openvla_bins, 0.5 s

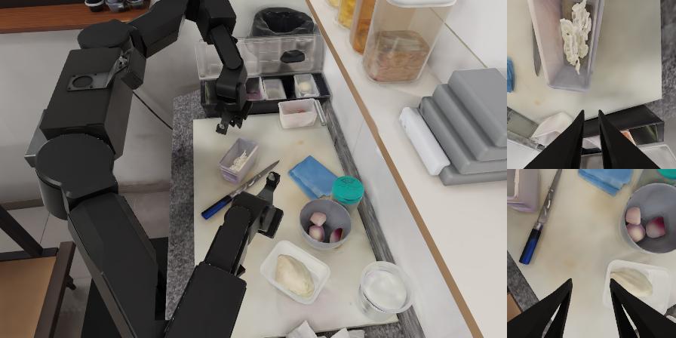R 26 131 878, 18 29 94, 90 34 -28, 50. L -53 -144 1131, 8 51 86, -93 -26 24, 19. Camera 922, 0 -64 -77

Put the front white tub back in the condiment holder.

129 131 125 129 128 129 128 127 162 108 129 135 137 50
